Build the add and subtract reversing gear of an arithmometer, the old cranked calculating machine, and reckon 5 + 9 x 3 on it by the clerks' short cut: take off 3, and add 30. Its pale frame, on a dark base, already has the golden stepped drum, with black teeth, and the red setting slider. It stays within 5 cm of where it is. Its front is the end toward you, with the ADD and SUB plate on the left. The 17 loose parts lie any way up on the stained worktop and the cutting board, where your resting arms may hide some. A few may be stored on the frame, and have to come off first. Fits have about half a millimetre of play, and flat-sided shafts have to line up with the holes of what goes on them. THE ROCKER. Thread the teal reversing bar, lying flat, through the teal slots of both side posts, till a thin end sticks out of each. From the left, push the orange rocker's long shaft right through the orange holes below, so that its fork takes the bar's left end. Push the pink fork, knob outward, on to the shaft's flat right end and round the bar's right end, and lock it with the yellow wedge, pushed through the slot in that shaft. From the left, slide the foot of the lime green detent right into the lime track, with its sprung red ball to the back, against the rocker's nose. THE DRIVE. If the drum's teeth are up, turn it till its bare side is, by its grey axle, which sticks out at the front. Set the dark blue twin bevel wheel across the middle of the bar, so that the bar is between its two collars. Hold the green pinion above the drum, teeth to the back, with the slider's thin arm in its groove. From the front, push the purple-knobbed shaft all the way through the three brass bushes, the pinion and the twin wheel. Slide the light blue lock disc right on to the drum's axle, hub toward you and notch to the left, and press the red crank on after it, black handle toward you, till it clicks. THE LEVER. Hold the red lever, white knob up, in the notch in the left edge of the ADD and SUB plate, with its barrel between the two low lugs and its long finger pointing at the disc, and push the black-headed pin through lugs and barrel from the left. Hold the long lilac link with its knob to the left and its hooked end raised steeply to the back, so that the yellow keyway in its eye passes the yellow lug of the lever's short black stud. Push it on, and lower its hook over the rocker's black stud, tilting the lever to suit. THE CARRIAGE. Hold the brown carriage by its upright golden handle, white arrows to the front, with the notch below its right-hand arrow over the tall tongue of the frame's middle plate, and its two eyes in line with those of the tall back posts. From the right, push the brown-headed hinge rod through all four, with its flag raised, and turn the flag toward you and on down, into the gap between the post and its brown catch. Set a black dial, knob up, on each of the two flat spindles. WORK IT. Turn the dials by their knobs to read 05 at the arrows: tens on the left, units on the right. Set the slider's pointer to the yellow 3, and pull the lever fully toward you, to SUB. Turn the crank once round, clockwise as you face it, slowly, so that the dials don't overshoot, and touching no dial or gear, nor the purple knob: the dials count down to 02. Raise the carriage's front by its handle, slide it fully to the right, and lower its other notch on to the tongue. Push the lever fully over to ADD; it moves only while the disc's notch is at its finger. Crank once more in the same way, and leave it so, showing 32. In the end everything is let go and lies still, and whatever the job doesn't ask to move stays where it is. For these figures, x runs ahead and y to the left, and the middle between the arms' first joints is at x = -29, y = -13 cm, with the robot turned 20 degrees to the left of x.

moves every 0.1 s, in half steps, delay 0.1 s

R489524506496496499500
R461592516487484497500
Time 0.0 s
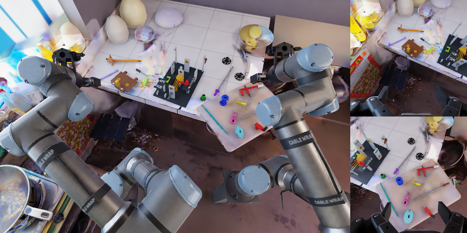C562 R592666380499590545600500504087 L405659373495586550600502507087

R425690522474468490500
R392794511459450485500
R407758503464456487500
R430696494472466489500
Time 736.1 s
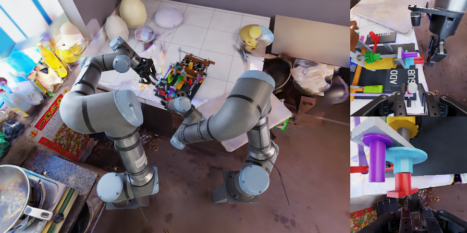C562 R481761405468584544575551458016 L467727428551585490452518414029

L507512498
L507512498
L506510500
L506508500
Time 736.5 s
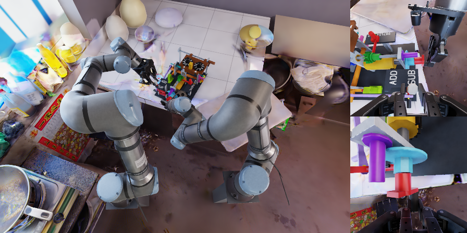C562 R481761405468584544575551458016 L468728428551585490452518414029

L503506500
L503504500500500500471
L503504500500500500471
L503504500500500500471
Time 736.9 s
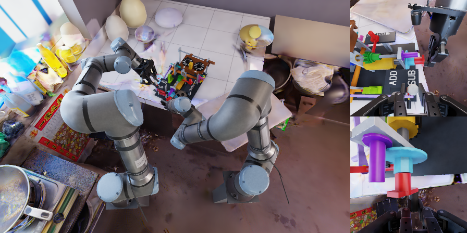C562 R481761405468584544575551458016 L468729428551585490452518414029

hold
L501502499500500500483
L500502500500500500483
L500502500500500500483
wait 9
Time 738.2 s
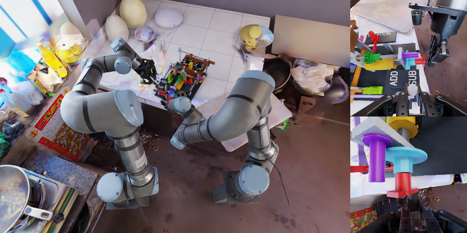C562 R481761405468584544575551458016 L469729428551585490452519414017

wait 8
L503500505492500503490
L508500512486500506490
L510498519479500511490
L513498522475500513490
L510498519479500511490
L510500519481500510490
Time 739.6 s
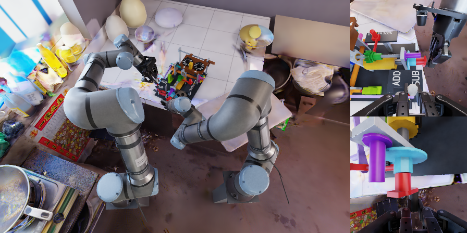C562 R481761405468584544575551458016 L470729430548586485452511413017

L510500519482500511490
L508500518484500509490
L508502518484500509490
L508502518484500509490
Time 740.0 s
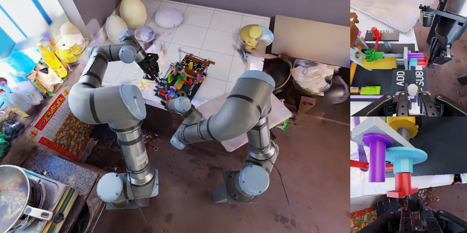C562 R481761405468584544575551458016 L471728433545587479452504412017

L508502515484500509490
L506502514485500508490
L506502514486500506490
L506502511488500508490
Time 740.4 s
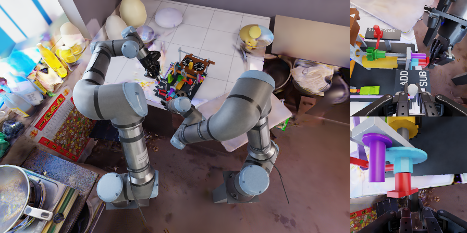C562 R481761405468584544575551458016 L472728435542587473452495412017

L505502510489500506490
L505502510489500506490
L503502508490500505490
L503502508490500505490
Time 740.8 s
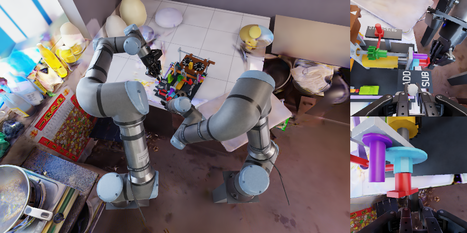C562 R481761405468584544575551458016 L473729436540586469452490413017

L502502507493500505490
L500502506493500505490
L500502506495500503490
L500502506495500503490
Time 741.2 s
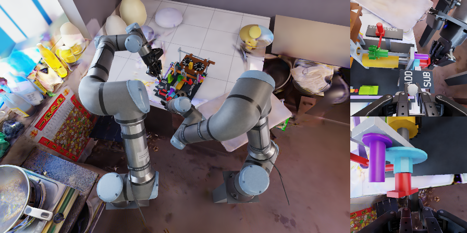C562 R481761405468584544575551458016 L474729437538586466453487413017

L500502506493500505490
L500502506493500505490
L502502507493500505490
L502502507493500505490
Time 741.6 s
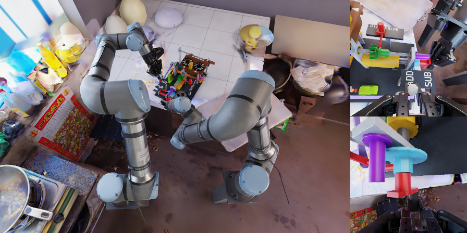C562 R481761405468584544575551458016 L474729438537586464453484413017

L500502506493500505490
L502502504493500505490
L500502503
hold
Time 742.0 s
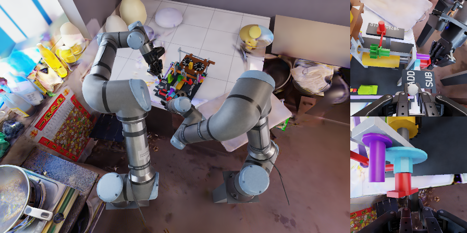C562 R481761405468584544575551458016 L475729439535585462453481414018

hold
hold
hold
hold
